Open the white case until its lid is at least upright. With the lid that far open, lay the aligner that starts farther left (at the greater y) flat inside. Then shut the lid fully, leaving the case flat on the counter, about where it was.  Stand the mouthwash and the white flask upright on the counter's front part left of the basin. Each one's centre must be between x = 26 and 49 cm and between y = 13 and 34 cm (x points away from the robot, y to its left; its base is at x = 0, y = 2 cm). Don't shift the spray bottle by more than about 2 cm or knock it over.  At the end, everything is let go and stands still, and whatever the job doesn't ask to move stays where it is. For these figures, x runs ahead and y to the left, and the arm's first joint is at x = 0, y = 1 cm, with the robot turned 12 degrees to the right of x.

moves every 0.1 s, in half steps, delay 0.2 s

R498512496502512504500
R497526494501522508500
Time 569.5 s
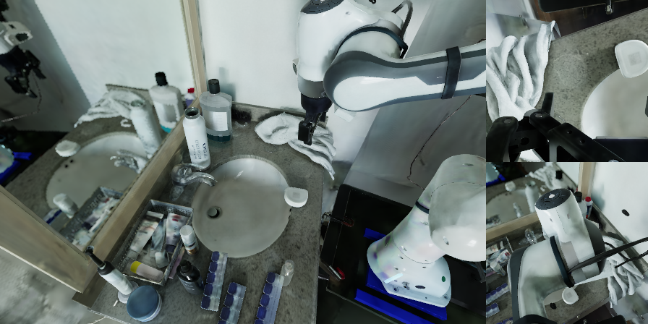C547 R555609383522596517445527421087e640525306

R491554485504546517500
R486580479506566523500
R483606472507590531500
R481624468509604535500
R483636466510614539500
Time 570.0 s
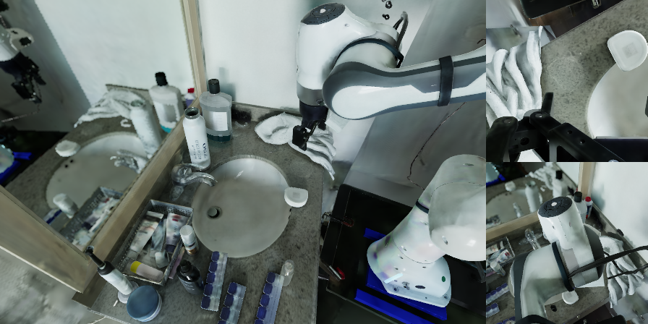C547 R553618380517597514423523440087e639524305

R485644466512616539500
R489636471511602533500
R494628475507586527500
R496616482504562517500
R495610487503544510500
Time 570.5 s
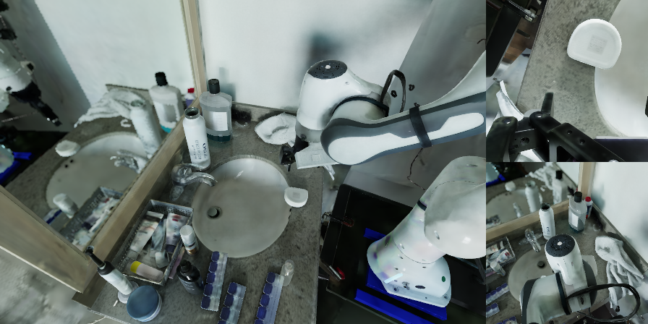C547 R550643374505599513400505502087e632523304

R495594493499530506500
R494580497500522504500
R496552502500514502500
R496530504502510502500
R497512506
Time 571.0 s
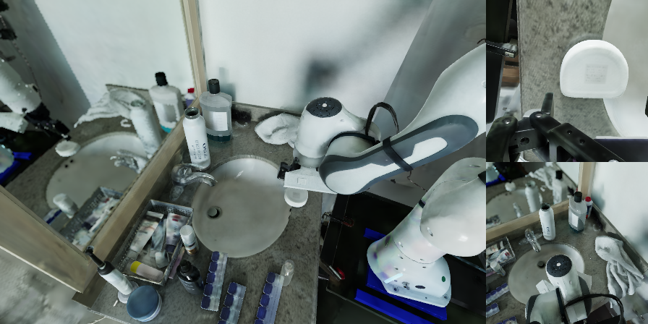C547 R549659372504599513402501521087e623521309

R497502508
R499500508
R499498510
R501500508
R502500504
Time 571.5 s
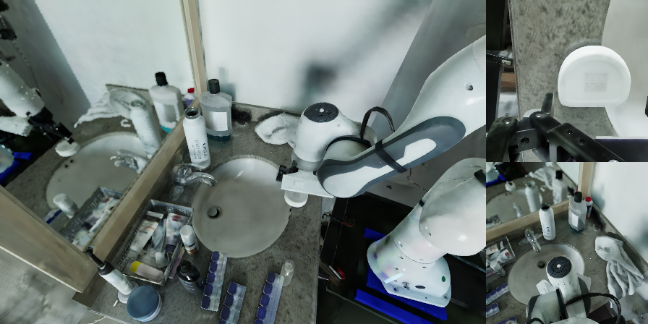C547 R549661372503599513403500524087e620521311

hold
hold
hold
R502508500
R500514500498498500500
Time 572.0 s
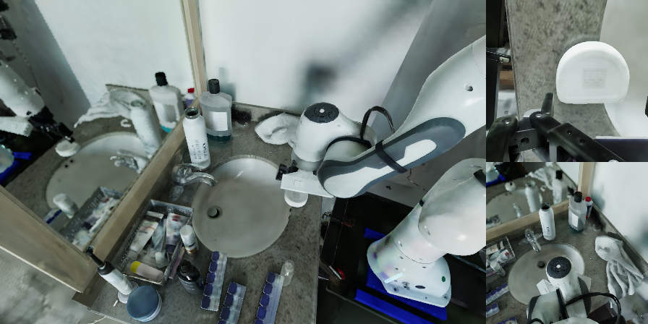C547 R549661372503599514403500524087e619521311

R500520500
R498524500498496500500
R498526500
R498526500
R498526500
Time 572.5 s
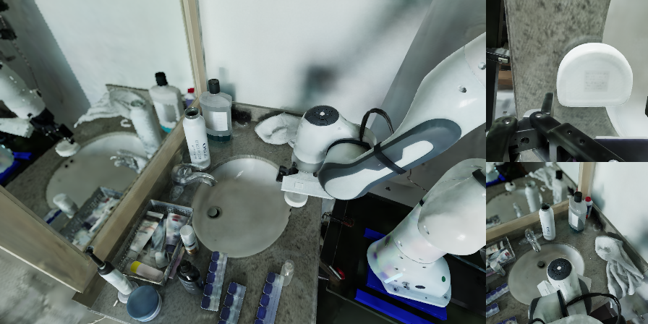C547 R549663373503599514403500523087e618521313

R498524500
R500524498
R504524496
R502518496
R502510498
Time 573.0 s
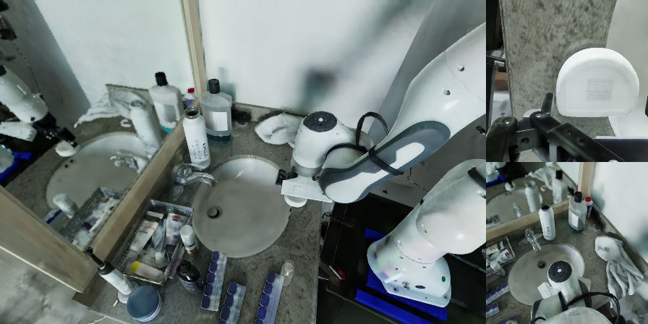C547 R549667372503599514402500522087e614520316

R500504500
hold
hold
R500500500500500500478
R500500500500500500478
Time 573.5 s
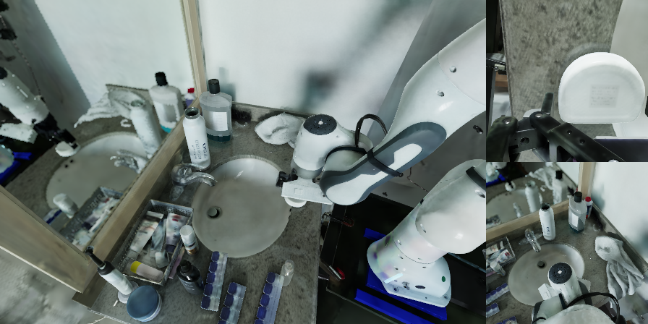C547 R550669372503599513402500522087e613520318

R500500500500500500481
R500502500500500500486
R500502500500500500486
R500502500500500500486
R500496500496500500490
R502492500492500501490
R504486498484500502490
R504480496473500505490
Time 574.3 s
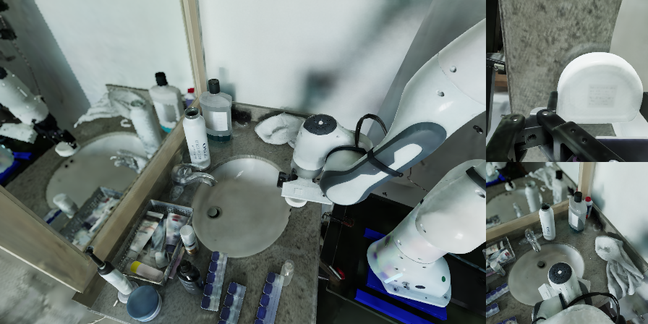C547 R550669372503599514403500522079e613520318

R505478492463498506490
R505478488457498508490
R501476486455496508490
R498478484453494509490
R494478483453494511490
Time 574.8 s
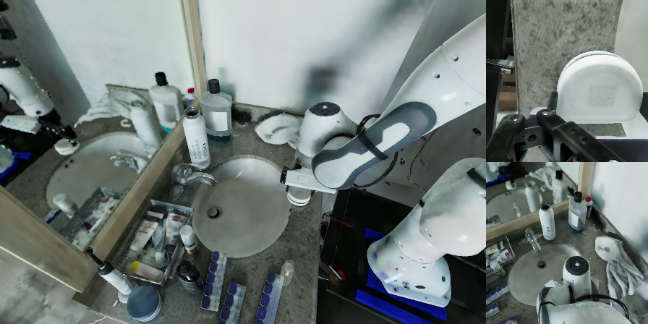C547 R553667374499600496403500525079e615520321

R490480483450494513490
R485482485450496513490
R481484486448496513490
R477484490448496515490
R475484491448494515490
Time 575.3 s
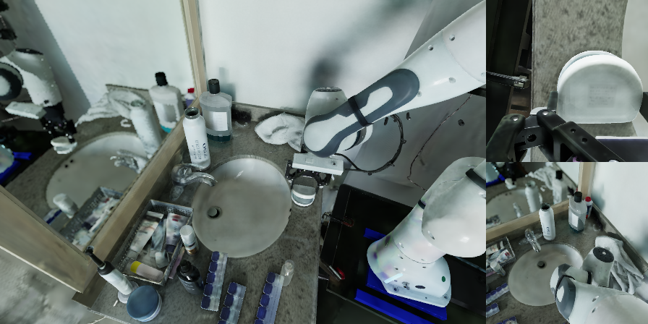C547 R556665373494596471403502525079e615521326

R474484495452496515490
R474484497454496516490
R474484497462496514490
R476484498471496513490
R474484495479498512490
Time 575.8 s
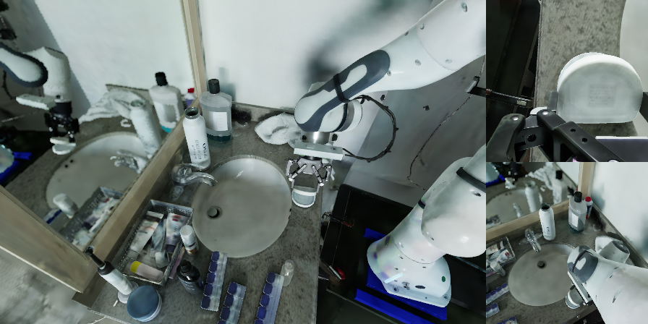C547 R556665373490586449403503524079e609522335

R475486491485498511490
R475484490487498511490
R477484490489498511490
R477482488489498511514
R483484492491498507508
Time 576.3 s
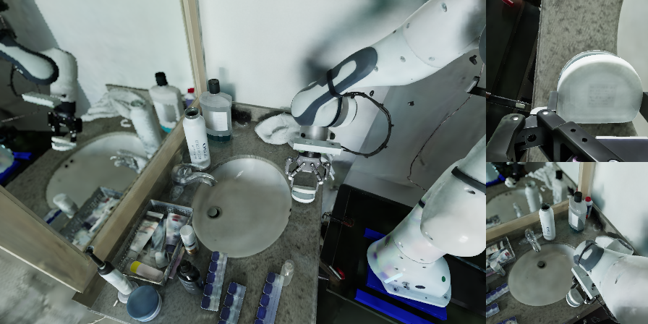C547 R555665373489582444403503523079e606523339

R488488497495498506508
R492492499
R499492512502500500500
R504490524504500498500
R507488529515500495500
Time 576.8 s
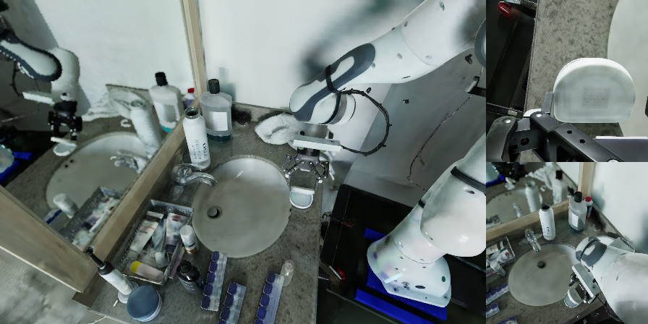C547 R553662373486580441403500522087e606523339

R511488529525500492500
R515486528546498486500
R516480526564500482500
R515478512574502481500
R512478497578502484500
